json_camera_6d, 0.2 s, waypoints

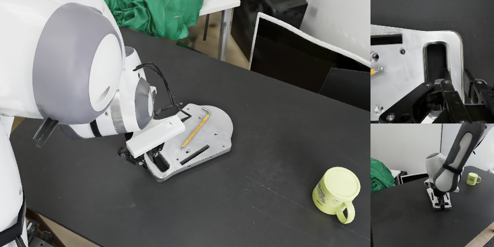R -97 103 966, 12 72 69, -83 45 -33, 21. Camera 876, 0 -58 -82
{"arm": {"position": [-0.097, 0.103, 0.966], "rotation": [0.545, 0.532, -0.648, -0.830, 0.451, -0.328], "gripper": 0.021}}

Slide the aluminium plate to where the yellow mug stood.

{"arm": {"position": [-0.037, 0.118, 0.928], "rotation": [0.582, 0.526, -0.620, -0.804, 0.487, -0.342], "gripper": 0.000}}
